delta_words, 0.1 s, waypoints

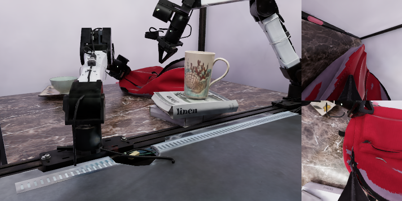R 42 111 1068, -38 87 32, 57 -5 82, 0. L -99 186 1271, 55 35 75, 50 -87 4, 0. Camera 269, 0 25 97, 100 1 0

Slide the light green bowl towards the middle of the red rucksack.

R right 36 up 14 away 12 tipnear 3 cw 1 L right 8 down 3 near 3 tipnear 1 cw 1 tipright 1
